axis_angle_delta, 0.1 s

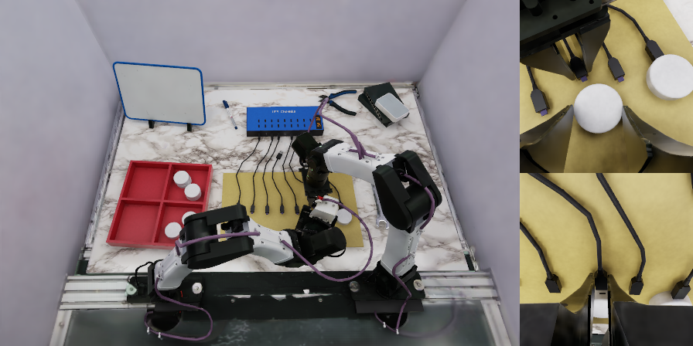R 263 -127 25, 9 0 -100, 10 -99 1, 12. L 200 -131 33, 85 -32 -41, -36 -93 -1, 48. Camera -162 41 962, 49 0 -87, -1 -100 0

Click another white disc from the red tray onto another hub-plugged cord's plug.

right position: -0.3 -0.1 -0.1; rotation: -0.17 0.91 -0.37 1.0; gripper: 0.0
left position: 0.0 0.0 0.0; rotation: 0.12 0.33 -0.94 0.1; gripper: 3.6
